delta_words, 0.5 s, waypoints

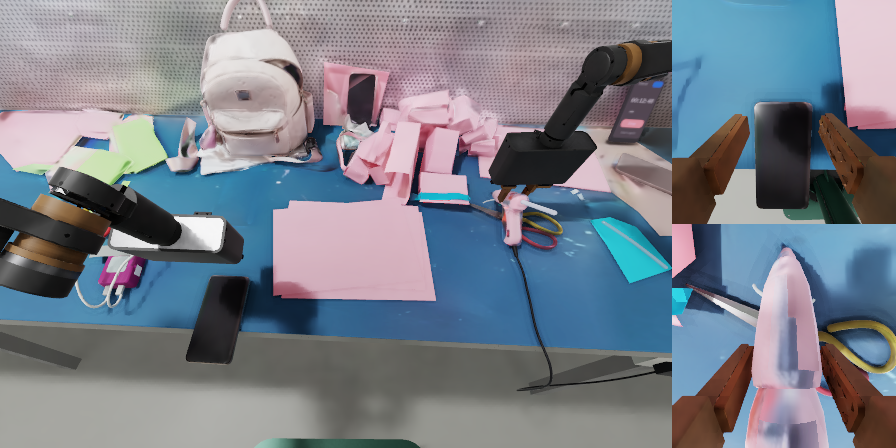R 366 517 427, 1 100 0, 100 -1 2, 35. L -210 473 261, 0 95 30, 100 1 -4, 39. Base. Head 0 57. Camera 587, 0 82 57, 100 0 0

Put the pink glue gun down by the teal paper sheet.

R right 6 up 43 near 6 ccw 1 close 17 L right 27 up 9 away 21 tipnear 5 ccw 14 tipright 5 open 1 B500500500
